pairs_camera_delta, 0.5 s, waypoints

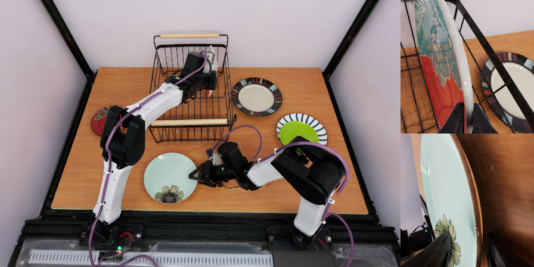R -20 160 873, -85 24 48, 53 46 71, 31. L 46 -221 935, 46 -33 82, 89 21 -41, 5. Camera 851, -1 -52 -85

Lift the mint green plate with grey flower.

R: position x=+0 y=+0 z=-1 grip=-31 | L: position x=-1 y=-2 z=-2 rotation rx=+0.2 ry=+0.0 rz=-0.3 grip=+15
